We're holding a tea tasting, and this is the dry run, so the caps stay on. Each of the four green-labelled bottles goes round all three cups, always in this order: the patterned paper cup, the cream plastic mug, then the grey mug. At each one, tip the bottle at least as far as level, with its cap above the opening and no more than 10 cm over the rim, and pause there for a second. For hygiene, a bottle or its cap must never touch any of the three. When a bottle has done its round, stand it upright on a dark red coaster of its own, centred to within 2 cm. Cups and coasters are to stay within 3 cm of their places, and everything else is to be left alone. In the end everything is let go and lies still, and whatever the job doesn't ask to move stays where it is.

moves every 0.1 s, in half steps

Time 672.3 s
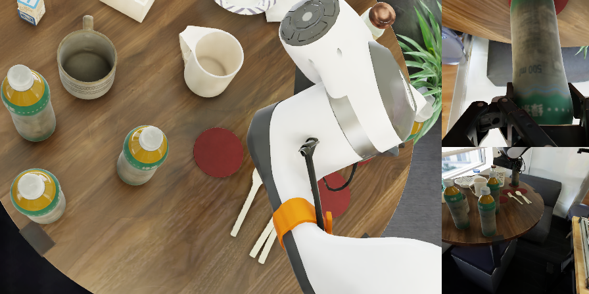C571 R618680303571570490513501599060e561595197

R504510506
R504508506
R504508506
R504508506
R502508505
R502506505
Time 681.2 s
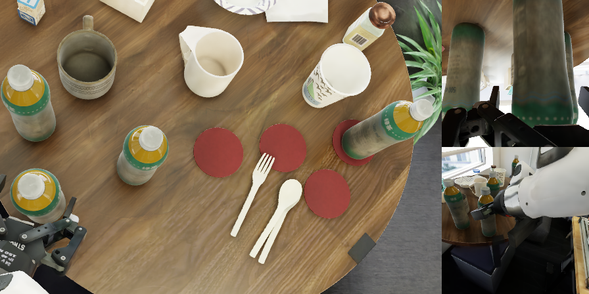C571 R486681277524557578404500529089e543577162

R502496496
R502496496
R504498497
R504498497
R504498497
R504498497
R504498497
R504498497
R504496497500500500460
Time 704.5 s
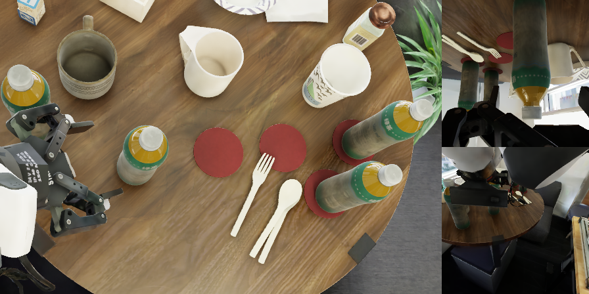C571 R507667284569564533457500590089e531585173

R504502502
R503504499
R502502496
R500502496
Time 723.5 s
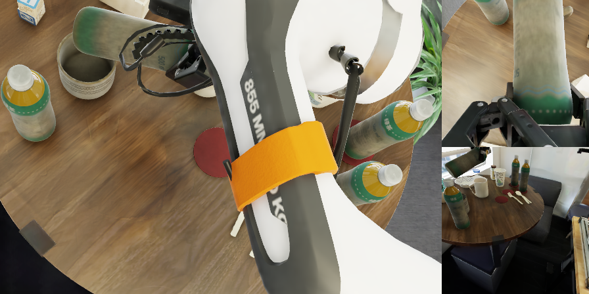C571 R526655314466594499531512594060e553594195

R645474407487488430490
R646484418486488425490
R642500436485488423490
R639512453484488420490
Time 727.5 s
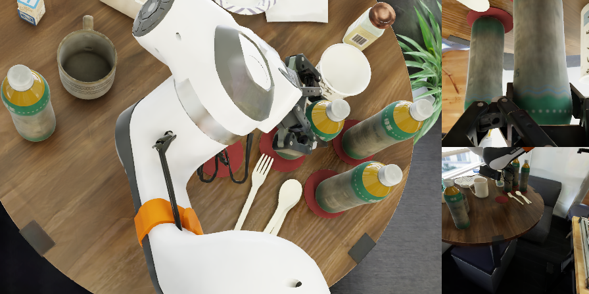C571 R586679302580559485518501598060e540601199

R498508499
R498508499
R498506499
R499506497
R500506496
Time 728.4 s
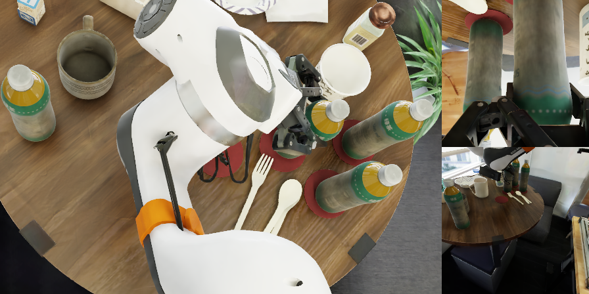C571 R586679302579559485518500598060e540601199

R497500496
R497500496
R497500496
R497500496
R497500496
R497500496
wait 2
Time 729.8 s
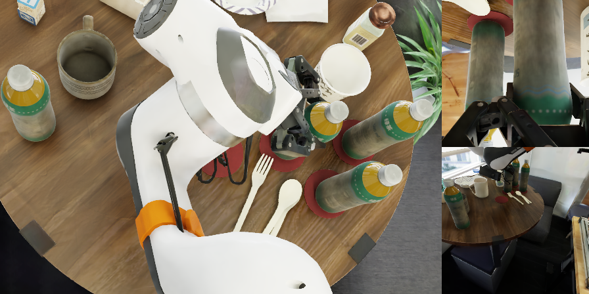C571 R586680302579560485518500598060e540600198

R502500501500500500528
R502500501500500500528
R501500503500500500521
R487490505500500500513
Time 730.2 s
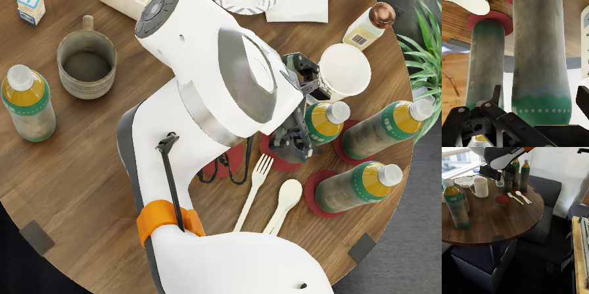C571 R586679301579560485518500598087e540600198

R472480507
R435460507499492502500
R404440508497484501500
R376434497495464502500
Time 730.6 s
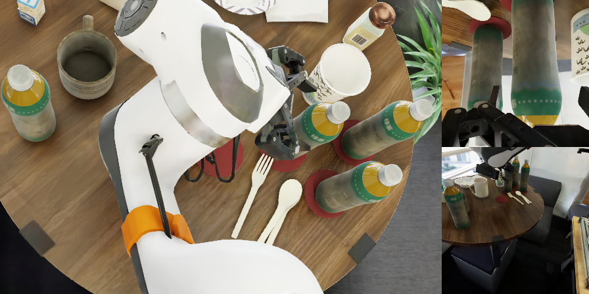C571 R577676303578562490514499599089e539598196

R363436487492446503500
R367448473490430502500
R376462464489422504500
R381474457491418505500
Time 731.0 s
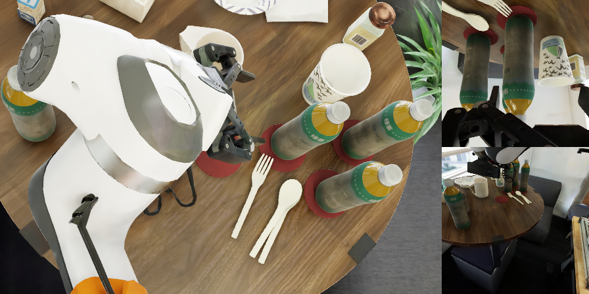C571 R554669302575565513482501598089e538589184

R382482454492416503500
R377486456494416499500
R370488457496416498500
R360490463499418497500
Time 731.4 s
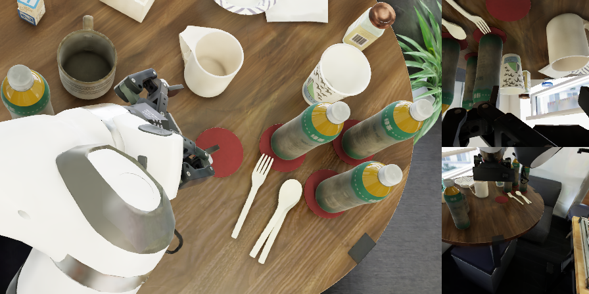C571 R536667298564567538448500585089e543580172

R355492470500420496500
R349494478503424493500
R344496484504426491500
R341502492504430491500
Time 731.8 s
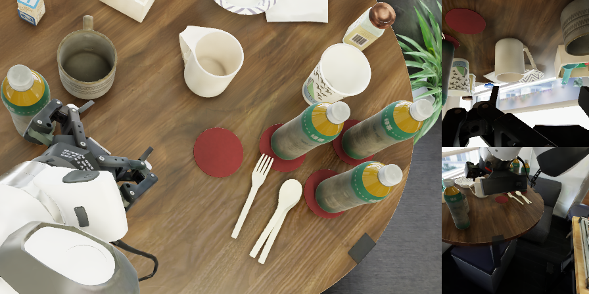C571 R507666294540566564417497555089e545577163

R339506495505432489500
R353508502505438489500
R365512505505444489500
R402514512504456491500
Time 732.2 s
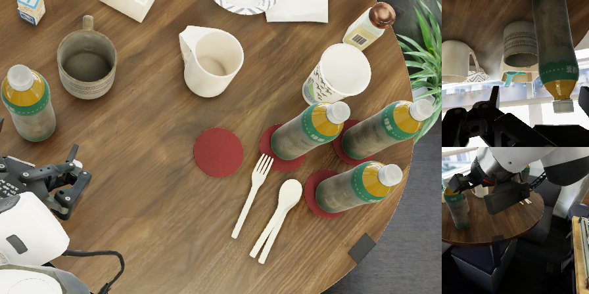C571 R484666291519564575404496527089e544577162

R430516518504468491500
R461514522502480490500
R480510524502488490500
R489506524502494492500
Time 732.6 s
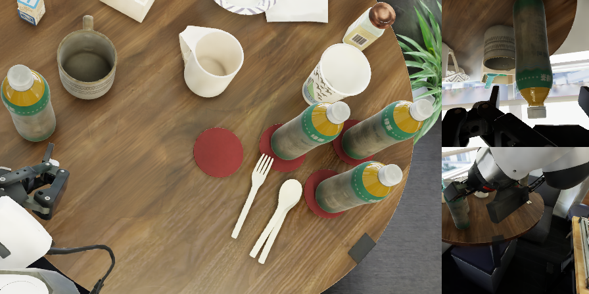C571 R478667290512563577402497518089e543577163

R493504525502494492500
R493504525502496492500
R494504526502496492500
R495504524503498495500
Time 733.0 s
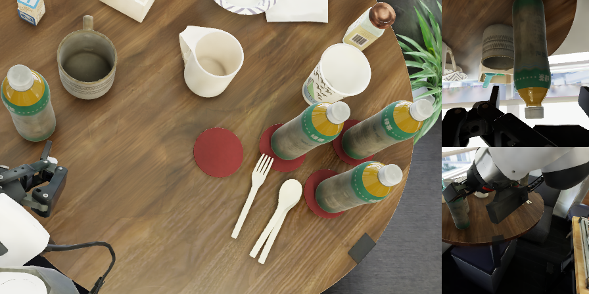C571 R478667290512563577401498517089e543577164

R497502521
R500502515
R498500508
hold
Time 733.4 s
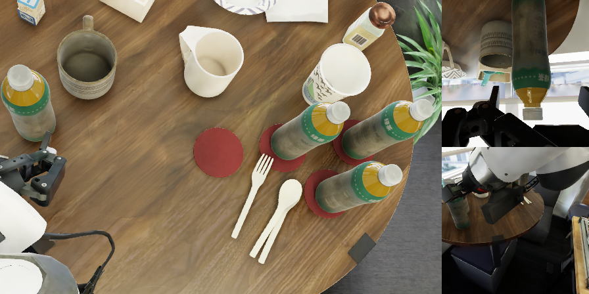C571 R477668293513562577401500516089e541578166

R499496497
R503496495
R504498495
R504498495
R504498495
R504498495
R504498495
R504498495
R505506504500504500500
R507514514500506500500
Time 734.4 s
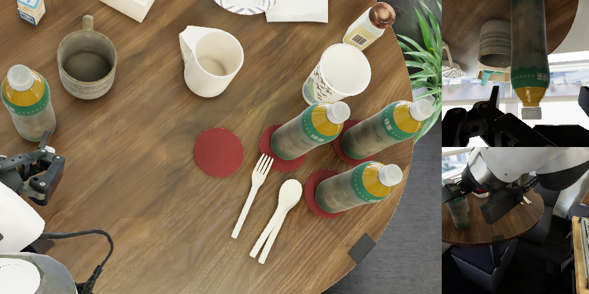C571 R477668294513562577401500517089e540579166

R511536543500510500500
R512560569500514500500
R509570584500512500500
R505572588502510501500
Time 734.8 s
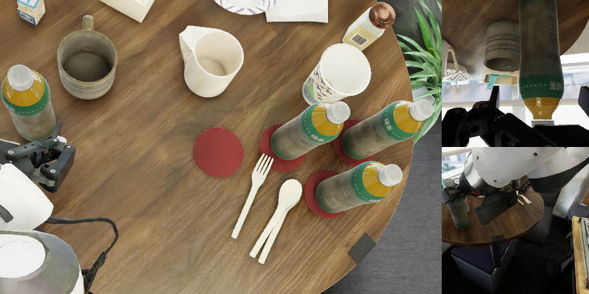C571 R481673300518562576402502521089e538581170

R499560577501506503500
R495546564
R489528543
R488516530502500505500
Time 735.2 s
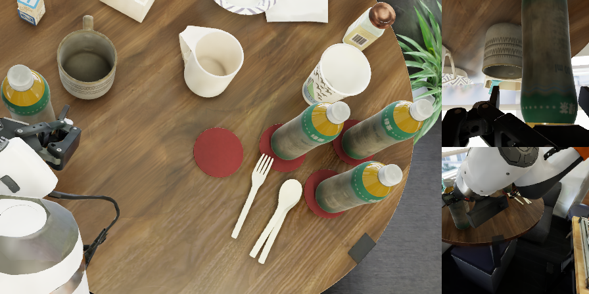C571 R482679307520562576403503523089e534585177

R486510520502500505500
R488508516502498505500
R489510515502500505500
R490512513501500507500
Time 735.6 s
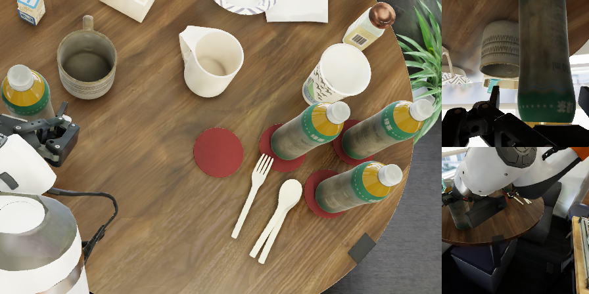C571 R481679307520561576403502523089e533586177

R492512512
R496510509
R497504505
hold
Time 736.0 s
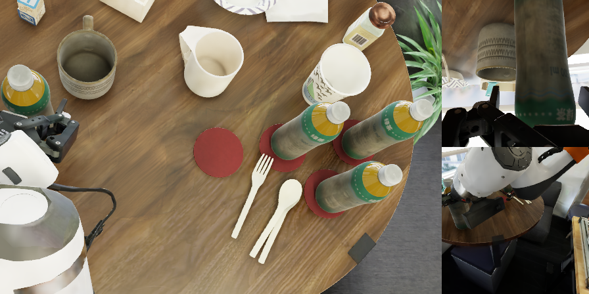C571 R481681309518562576403500523089e533587179

R496498498
R497498496
hold
hold
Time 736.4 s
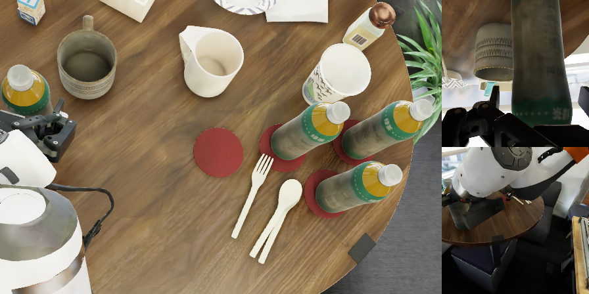C571 R480681309518562577403500523089e533587179

R504498497
R504498497
R504498497
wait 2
R502498496501500498460
R502498496501500498460
R504498497501500498460
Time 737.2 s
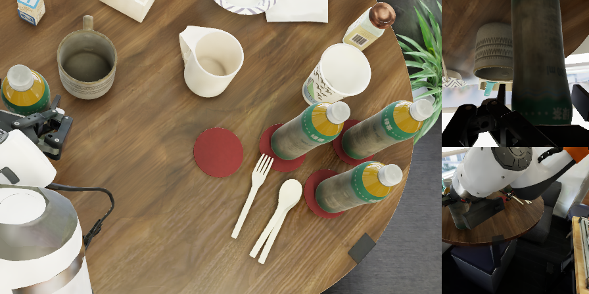C571 R480681309518562577403500523071e533587179

R504498497500500500460
R504498497500500500460
R504500497500500500460
R504500497500500500460
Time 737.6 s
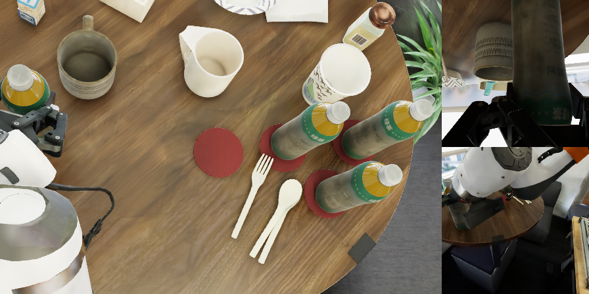C571 R480680309518562577403500523060e533587179

R504500497500500500460
R504500497
R504500497
R504500497
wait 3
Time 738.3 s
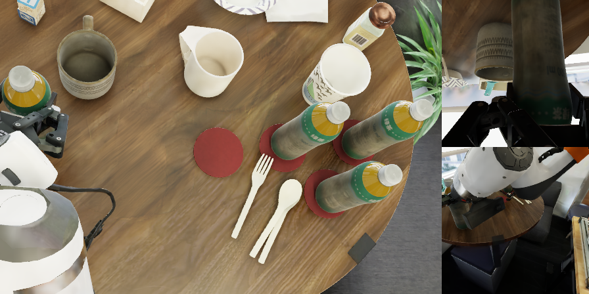C571 R480680309518562577403500523060e533587179

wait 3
R499484502
R499468502
R499426502
R498388499
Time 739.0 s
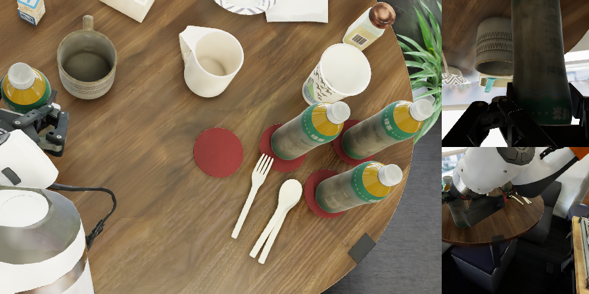C571 R480678309517561577403499523060e534586178

R504376500496504500490
R506380501494506504490
R525406507485516513490
R542432515478526523490
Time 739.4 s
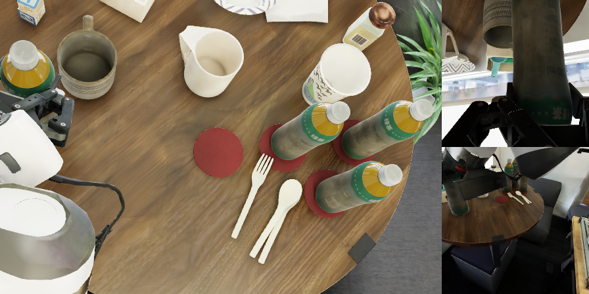C571 R483661308519563576404496527060e539581172

R560452523470536532490
R566462529467542538490
R571470533464544543490
R570474535465544546490
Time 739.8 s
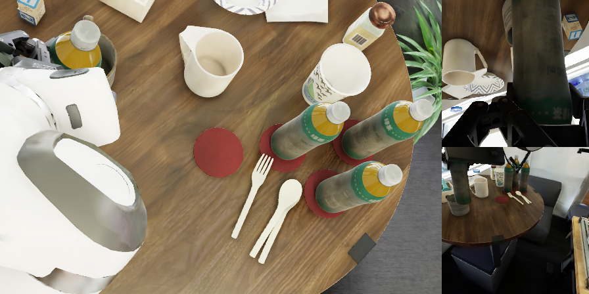C571 R497655311520579558416484552060e543581172

R572480536465546547490
R573486538466546550490
R575494544466544555490
R576500551465544556490
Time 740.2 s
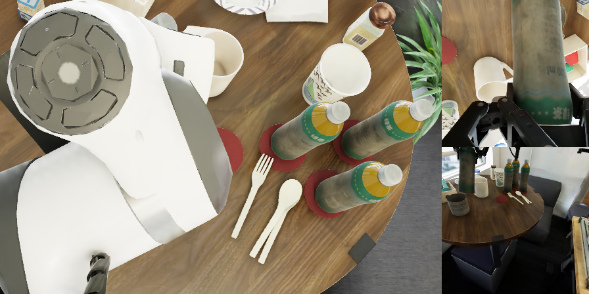C571 R511652313513590542435476572060e546581174

R582506556467542557490
R586508562468542558490
R591516565471540562490
R597520567475540563490
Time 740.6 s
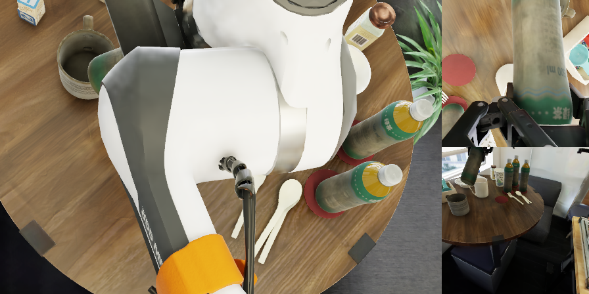C571 R528654317495597525464475590060e551584181

R602524570478538565490
R608528571480538566490
R610530571484536568490
R613530570486534568490
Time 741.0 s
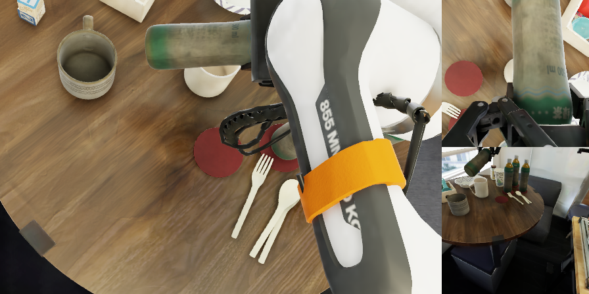C571 R551659323467593518497480598060e561591192

R615532569489534570490
R616532568492534569490
R605526563495530566490
R594520559498528561490
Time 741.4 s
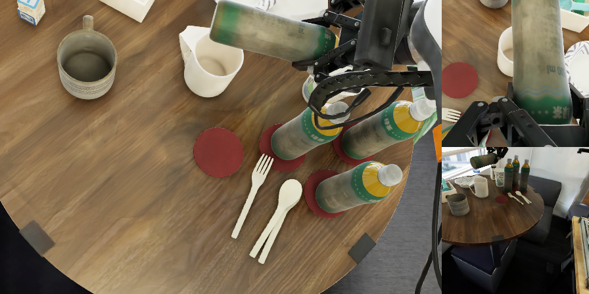C571 R572666328443580521523490597060e573600199

R562510551501520549490
R536500546503514537490
R506490538504506524490
R488484534503502517490
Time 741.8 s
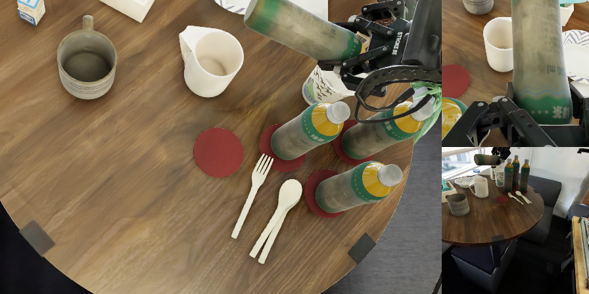C571 R582669330434571526532495595060e581606202

R479480530503500512490
R480482528504500511490
R484484525504500511490
R487488523504500511490
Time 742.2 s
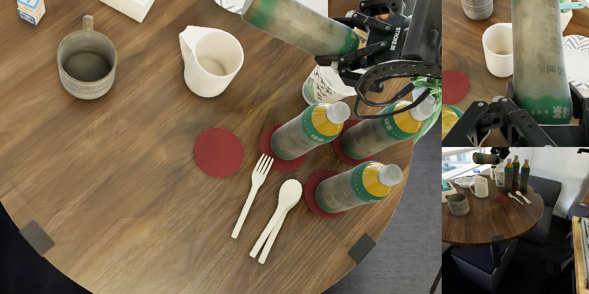C571 R580668331432569526531496595060e581607203

R492490521503500508490
R496490518
R500488513
R501488507
